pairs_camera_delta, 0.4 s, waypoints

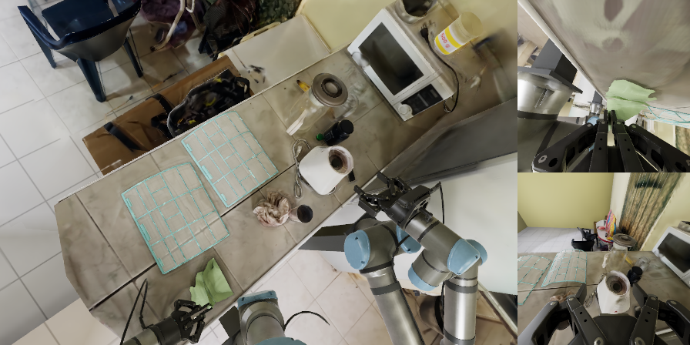R 326 23 849, -49 -61 63, 86 -43 26, 88. L -161 419 865, 66 -16 74, -50 -82 27, 9. Camera 1018, 28 -24 -93

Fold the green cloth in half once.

L: position x=-2 y=+1 z=+1 rotation rx=+0.7 ry=+1.0 rz=-0.1 grip=+31
